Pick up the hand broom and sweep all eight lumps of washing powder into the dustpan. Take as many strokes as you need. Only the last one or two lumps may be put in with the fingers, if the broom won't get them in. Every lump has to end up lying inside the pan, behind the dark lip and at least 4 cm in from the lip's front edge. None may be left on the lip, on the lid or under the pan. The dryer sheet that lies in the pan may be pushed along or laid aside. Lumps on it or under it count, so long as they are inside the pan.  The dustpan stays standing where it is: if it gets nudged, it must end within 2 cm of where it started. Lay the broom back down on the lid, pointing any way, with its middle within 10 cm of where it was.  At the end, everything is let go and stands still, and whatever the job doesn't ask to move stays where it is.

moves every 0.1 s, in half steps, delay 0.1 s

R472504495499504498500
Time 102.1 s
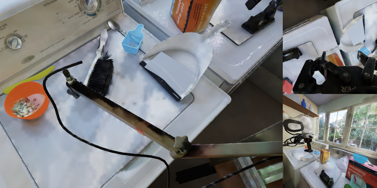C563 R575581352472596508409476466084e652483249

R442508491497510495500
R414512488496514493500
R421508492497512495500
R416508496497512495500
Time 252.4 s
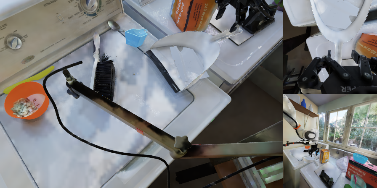C563 R567605365500600501451499587058e634479285

R527488493
R522488490
R517488487
R517490487
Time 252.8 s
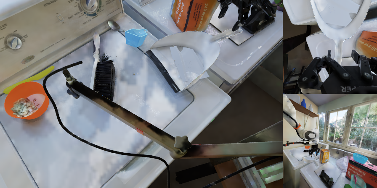C563 R569604365500600501452500588058e634479285

R517490487
R517490487
R513490488
R508492490
R502496491
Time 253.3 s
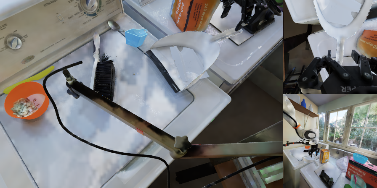C563 R571603365501600500451500587058e636479284

R498500494
R497502497
R496502501
R497502503
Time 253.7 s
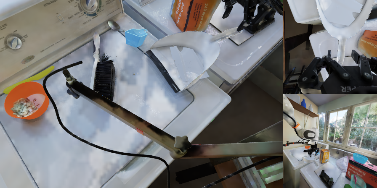C563 R571603363500600500450500587058e637479283

R497502503
R497502503
R497502505
R497502505
R497502505
R497502505
R497502505
R497502505
R497502505
R497502505
R499500502
R499500502
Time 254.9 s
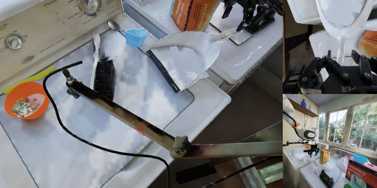C563 R571603364500600500450501587058e637479283

hold
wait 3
R500530506499502502494
R497556513497502505494
R496576518496502507495
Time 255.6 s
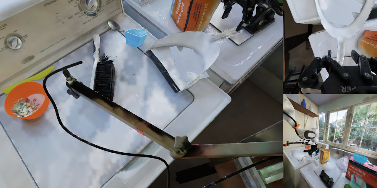C563 R571604364501600500451501587055e636479285

R495572514494502508500
R494568510496500507500
R493556506498500507500
R493546506498498507500
